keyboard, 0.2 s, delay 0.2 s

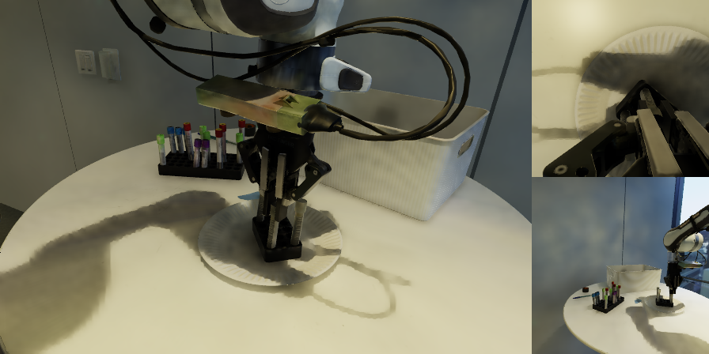R 20 257 430, -8 100 -2, -81 -5 59, 16. Camera 346, 1 44 90, 100 -3 0

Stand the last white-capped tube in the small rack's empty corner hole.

> f1 z14
